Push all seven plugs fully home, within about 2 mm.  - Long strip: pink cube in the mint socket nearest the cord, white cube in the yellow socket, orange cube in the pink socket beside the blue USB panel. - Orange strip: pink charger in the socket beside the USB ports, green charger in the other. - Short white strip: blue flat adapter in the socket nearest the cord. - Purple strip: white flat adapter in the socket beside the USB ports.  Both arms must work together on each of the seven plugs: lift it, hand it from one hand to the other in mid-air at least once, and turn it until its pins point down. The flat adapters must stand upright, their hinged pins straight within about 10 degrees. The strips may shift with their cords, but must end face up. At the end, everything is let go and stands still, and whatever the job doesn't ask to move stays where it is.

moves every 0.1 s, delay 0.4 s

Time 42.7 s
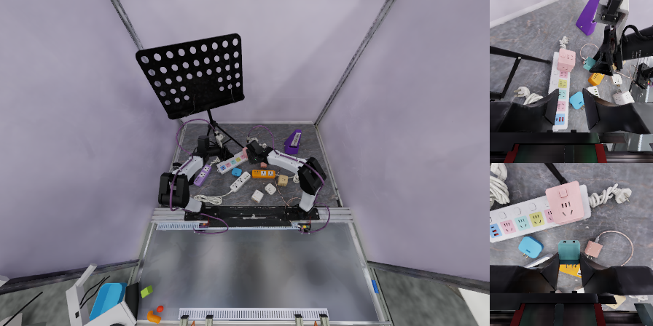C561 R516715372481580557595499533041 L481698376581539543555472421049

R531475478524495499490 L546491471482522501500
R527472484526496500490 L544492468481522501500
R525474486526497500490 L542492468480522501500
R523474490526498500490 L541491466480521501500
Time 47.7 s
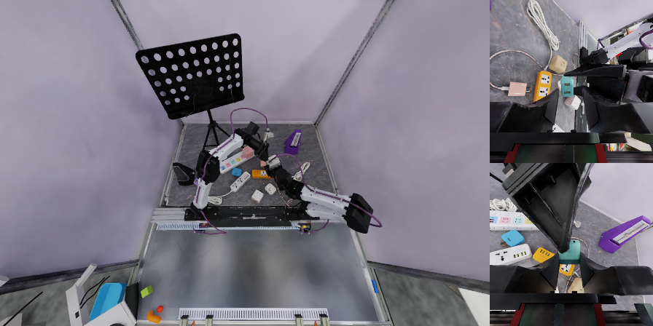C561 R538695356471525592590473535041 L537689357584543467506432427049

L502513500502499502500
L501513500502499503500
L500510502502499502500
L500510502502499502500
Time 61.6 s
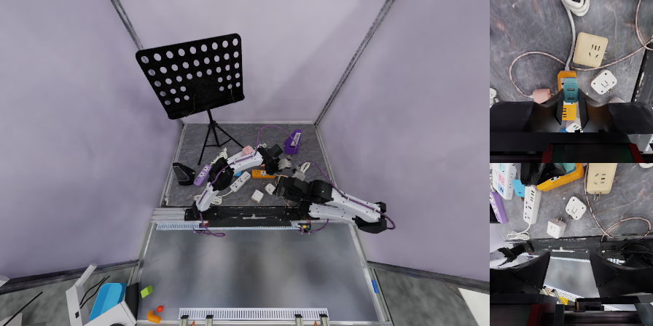C561 R549697308472586542590539480087 L546719351550586498495501400026

L500498503
L500499502
L500499502
hold
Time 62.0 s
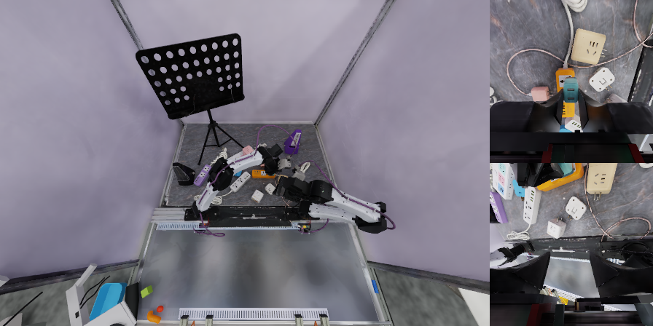C561 R549697308472586542590539480087 L545719350549587497495500400026

hold
hold
hold
hold
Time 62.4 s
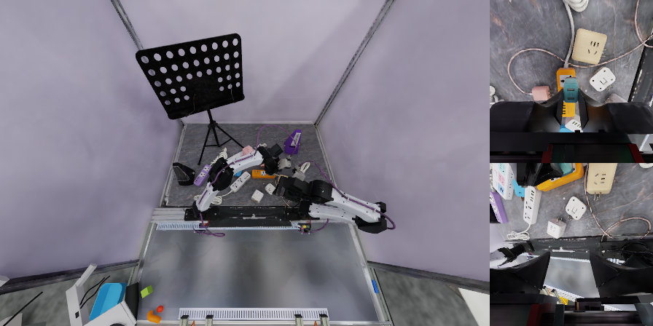C561 R549697308472586542590539480087 L545718351548588498495500400026

hold
L503500501500500498490
L504502502
L503503502
L501504500
L501505499
L500505498
L499505497
L498506497
L498506497
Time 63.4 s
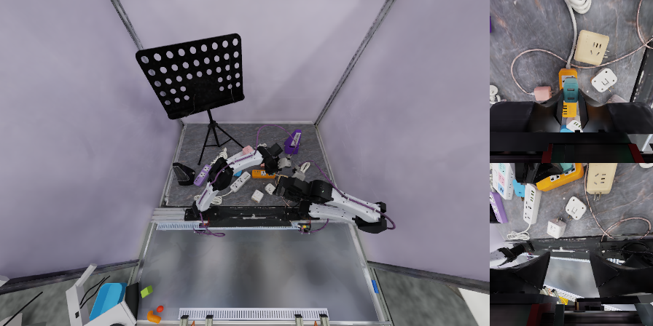C561 R549697308472586542590539480087 L546718352550587499496501400026

L498505497
L499503497
L500501498
L500500498
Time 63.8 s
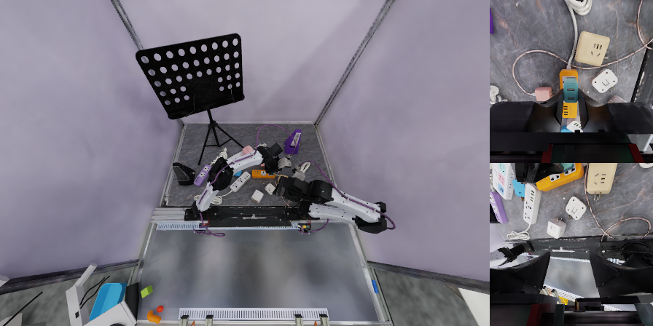C561 R549697308472586542590539480087 L546718352550587499496502400026

L500501498
L500501498
L500500498
L500501498
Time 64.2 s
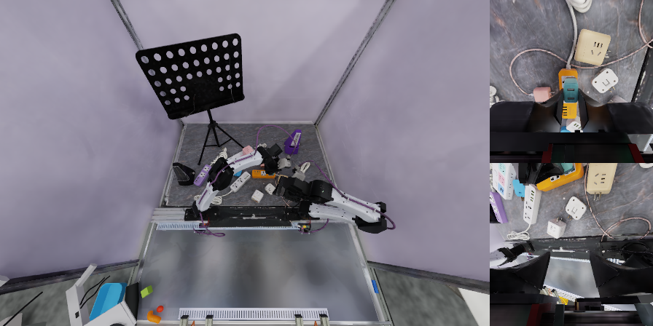C561 R549697308472586542590539480087 L545719352550587499496501400026

L500500498
L500500498
L500500498
L500500498
L500501498
L500500498
L500500498
L500500498
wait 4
L500496500
L500492501500500499490
L499492501500499500490
L498493500
L499493499500499501490
L502492499501500500490
L502492499
L501492501
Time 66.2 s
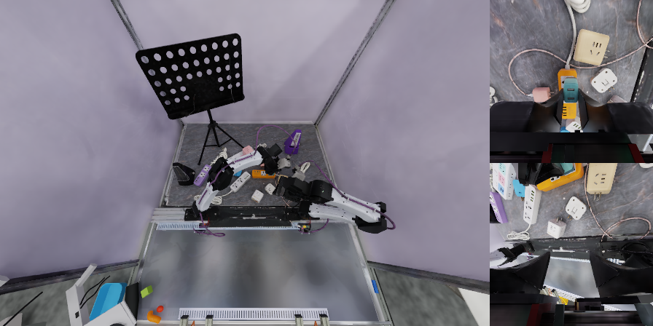C561 R549697308472586542590539480087 L545720351550587497496500400026

L500492502
L500492502
L500492502
L500492502
L500493502
L501493503
L502493503
L503494504
L503495504
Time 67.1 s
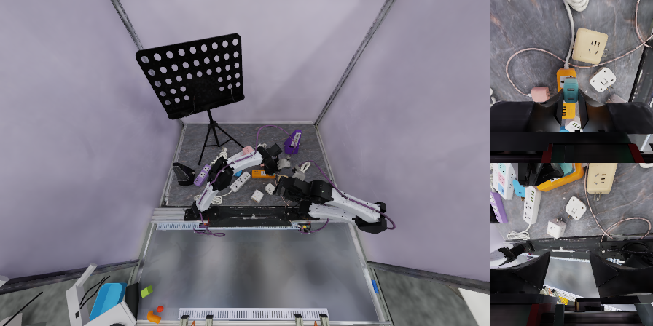C561 R549697308472586542590539480087 L545719351549587497495499400026

L503497503
L503497503
L503497502
L503497502
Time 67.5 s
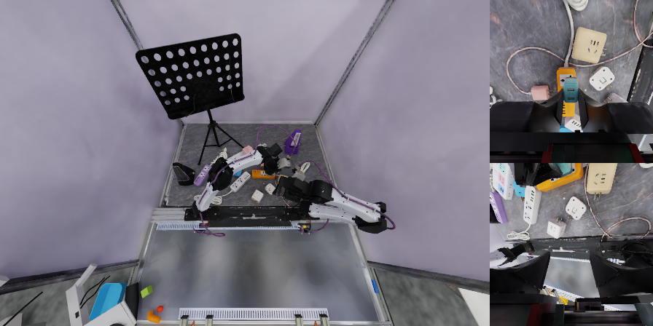C561 R549697308472586542590539480087 L544718351549587497496499400026

L503497502
L503497502
L502498501
L501498501
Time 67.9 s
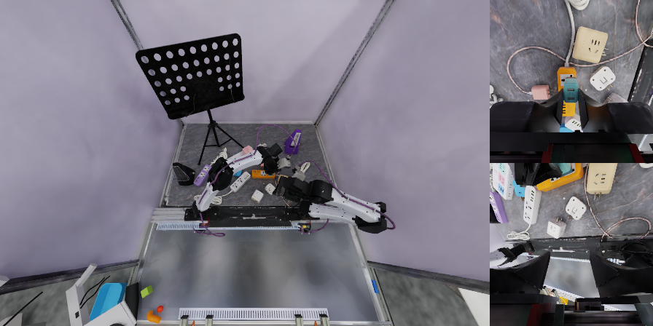C561 R549697308472586542590539480087 L544718351548588498496499400026

hold
hold
hold
hold
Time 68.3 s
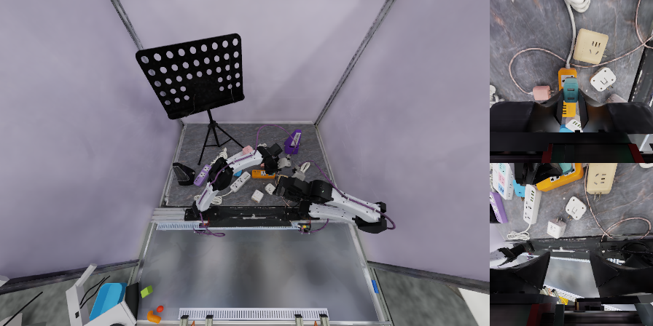C561 R549697308472586542590539480087 L545718351549587498496500400026

hold
hold
hold
L500503499
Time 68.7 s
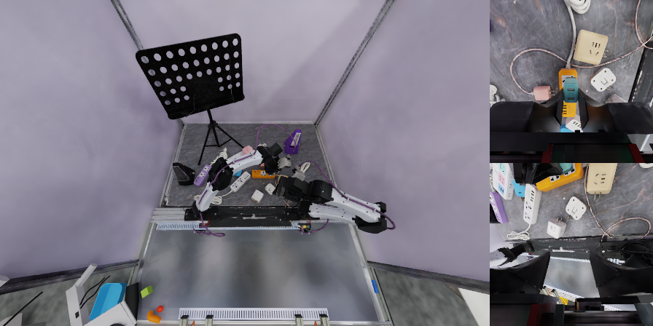C561 R549697308472586542590539480087 L545718351550587499496500400026

L501504499500501500490
L500506498
L499507497
L498507496
L496508496
L496509495498501502490
L495510495498501503490
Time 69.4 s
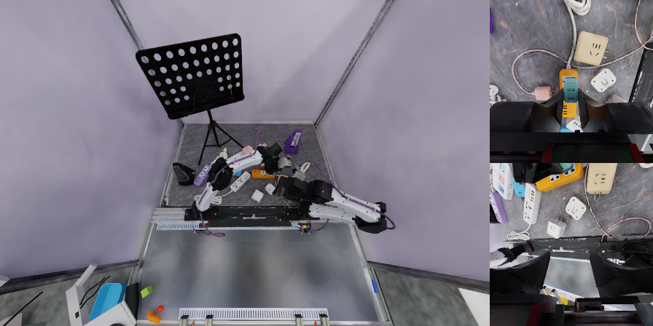C561 R549697308472586542590539480087 L546717352550586499496501400026

L495510495498501503490
L495510495498501503490
L496509496
L498506497
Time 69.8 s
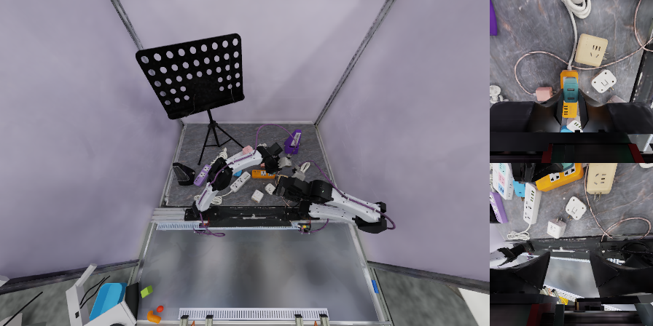C561 R549697308472586542590539480087 L546717352551586500496502400026

L499504498
L499504498
L499504499
L499503499
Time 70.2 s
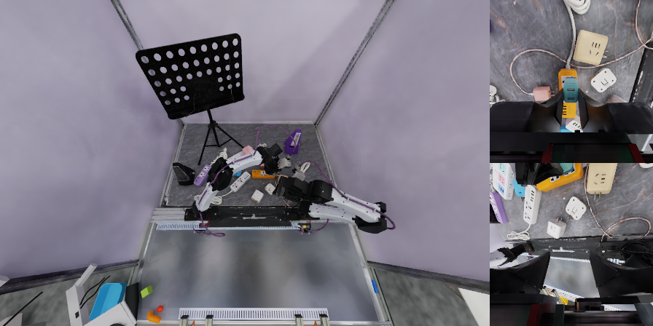C561 R549697308472586542590539480087 L545718351550587499496501400026

L499503499
L499503500
L500503500
L501502500
L501502500
L501502501
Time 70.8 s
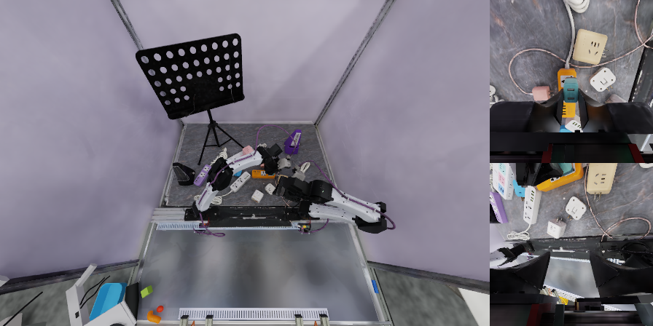C561 R549697308472586542590539480087 L545718351550587498496500400026

L501502501
L501502501
L501502500
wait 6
L502501502501500499490
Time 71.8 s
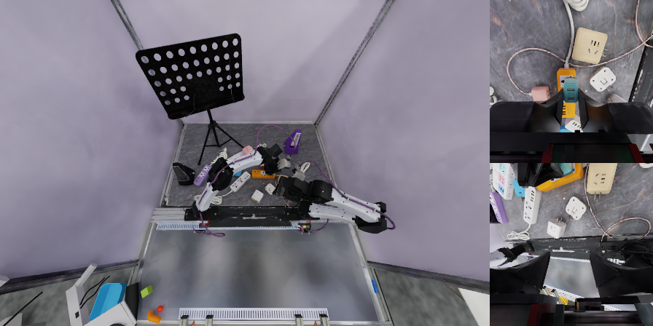C561 R549697308472586542590539480087 L545719350549587498495500400026

L503502503
L502505502
L501507501
L500506500
L499506499
L498506499
L499504499
L499503499
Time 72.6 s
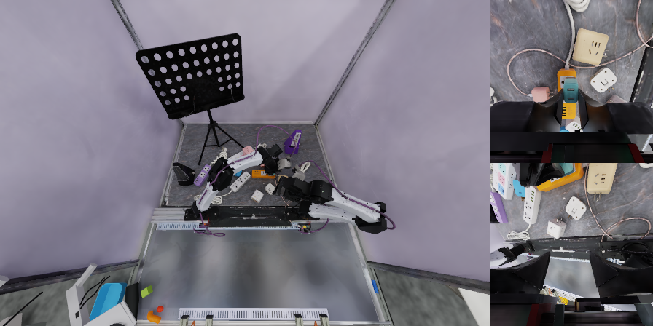C561 R549697308472586542590539480087 L545720351550587498495500400026

L498502499
hold
hold
L499498500
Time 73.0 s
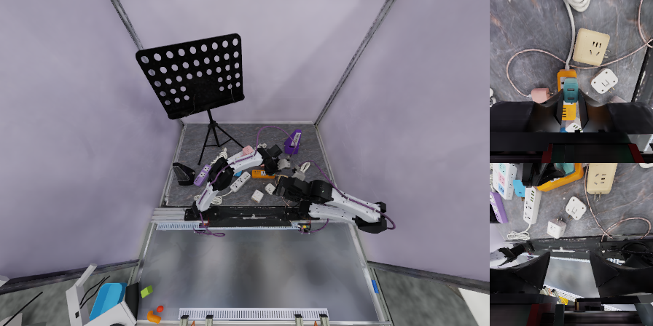C561 R549697308472586542590539480087 L545721351550587498495500400026

L499498500
L499498500
L499498500
L499498500
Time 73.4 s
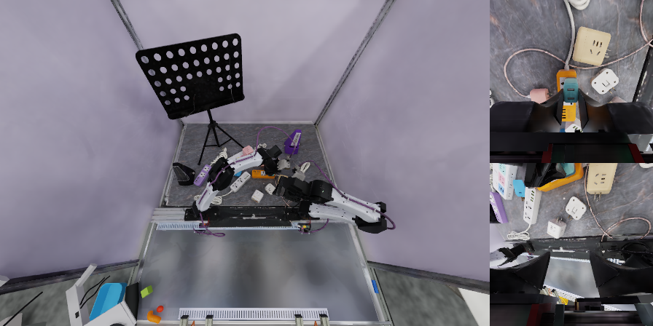C561 R549697308472586542590539480087 L545722351550587498495500400026

L499498500
L499498500
L499498500
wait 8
L500503500
L500507500
L500507500
L499510500499500502490
L498514499498500503490
L496517498498500504490
L495521498497499505490
L494525497497499506490
L492528497496499507490
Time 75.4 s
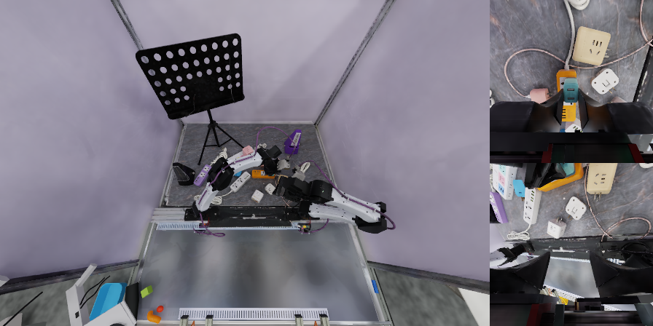C561 R549697308472586542590539480087 L545722351550586498495501400026

L491532496496499508490
L489535495495499509490
L488539495495499510490
L487542494495499511490
L485546494494499512490
L484549493494499513490
L484549493494499513490
L483551493493499514490
L481554492493499515490
L481555492493499515490
L480558491492499516490
L478560491492498517490
L478561490492499517490
L478557491492498516490
L478557491493498516490
L478557491493499516490
L478557491493498516490
L478557491492498516490
L478557491492498516490
L478557491493498516490
L478557491493499516490
L485543493494499511490
L491530496496500507490
L493526496496500505490
L497513499498500502490
L500499502500499499490
L500499502500499500531
L500500501500500500531
L497501499498500501526
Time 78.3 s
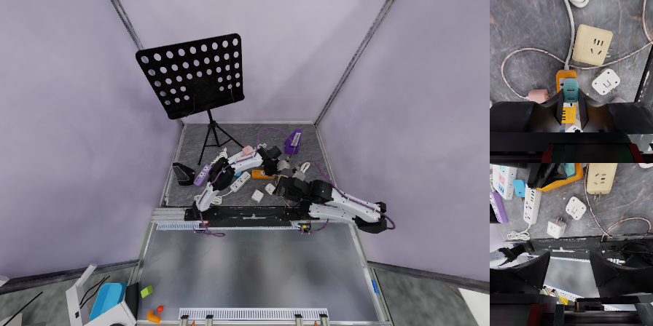C561 R549697308472586542590539480087 L545723351549587498495500400026

L493503497498499503500
L493494497497499503500
L494485496498500503500
L499470502500500500500
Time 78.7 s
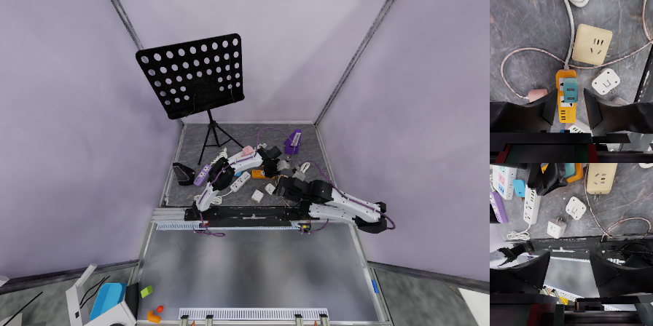C561 R549697308472586542590539480087 L545723350549587498495500400055

L506456508504500497500
L505454512507501494500
L499460511509502494500
L480472505509502498500
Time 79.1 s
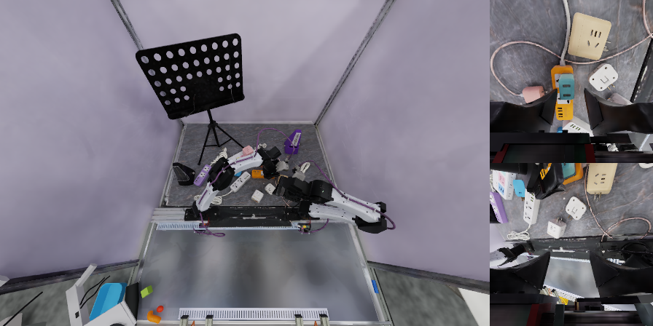C561 R549697308472586542590539480087 L542724349545589495495497400056

L468483500508502501500
L459493497507501504500
L459496500508501504506
L459498503509500503506
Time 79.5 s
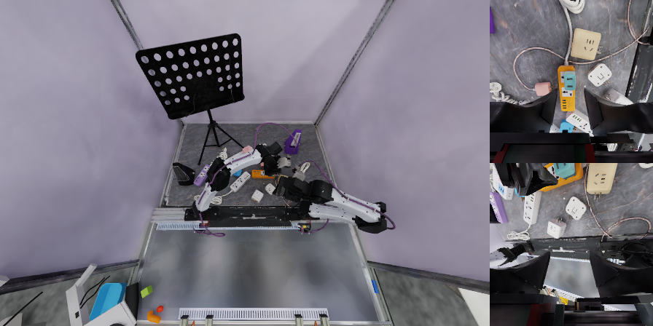C561 R549697308472586542590539480087 L543712350549587499493502400056

L458499504509500503505
L472499508507499502500
L474498506508499502500
L472501502508499503500
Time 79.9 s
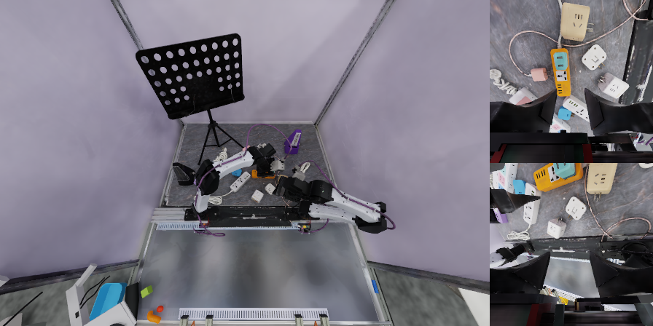C561 R549697308472586542590539480087 L530709345545589501489506401059

L461505495507499506500
L470501498507499505500
R498499501500501501500 L473498497508499505507
R496498502500502502500 L471501492508498506507
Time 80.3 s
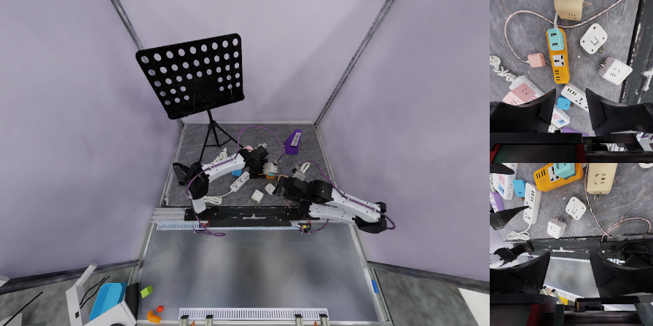C561 R549697308472586542590539480087 L519707343542590505487512401062

R494497503500503504500 L463505485508498509505
R494497503500503504500 L473503489506498507500
R490502503499504503500 L475501487507499507505
R486507502497505503500 L473503484508498508505
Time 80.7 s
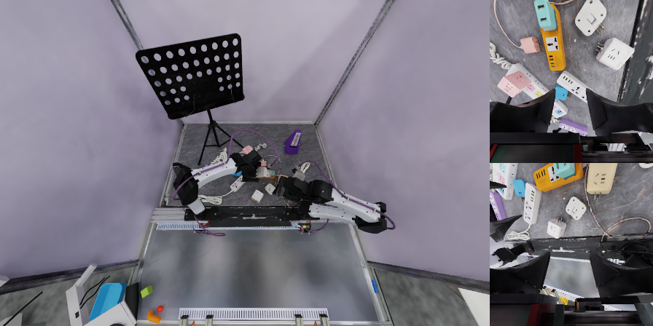C561 R549697308472586542590539480087 L508707339538592511487517402066

R482512502496506502500 L466506476508498510500
R477524501493507497500 L467502471510498510506
R474535499490508493500 L470500471511497510505
R475539499489508491500 L473501472511496510500
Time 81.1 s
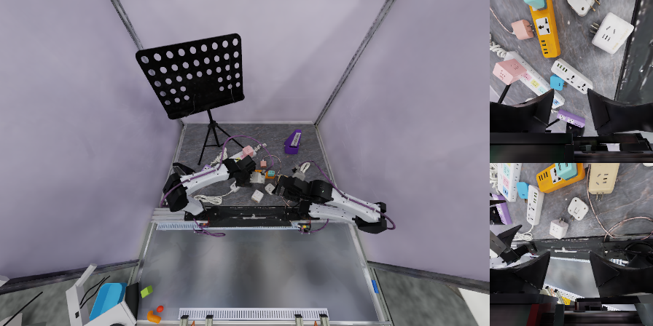C561 R547696309470585543588542477087 L499706334534593517485523404071

R475538500489509489500 L478502469511496511500
R475532500489509488500 L483502468512496511500
R477526498490508489500 L488501470512496510500
R472514499490509492500 L494501470512496509500
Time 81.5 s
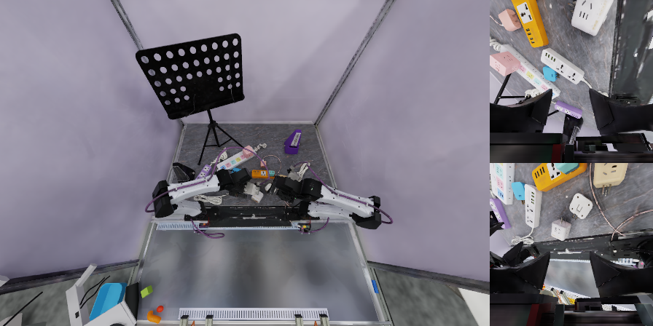C561 R541702309476589539588537469087 L490705322529593524477531408077

R468504498490510494500 L500501471512495509500
R468501497490511494500 L506501470512495509500
R480502494491508495500 L508499481510494506500
R486502493492506495500 L512495485509494502500
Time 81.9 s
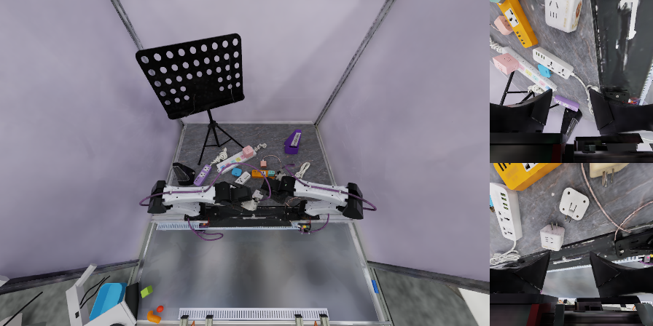C561 R535714310496595530589517459087 L488705309525592531468538413077

R490500494493505496500 L512494490508495501500
R486498496493504496500 L515494488508497501500
R487500497493504496500 L516497487507498502500
R492500495494503495500 L513497491507498502500
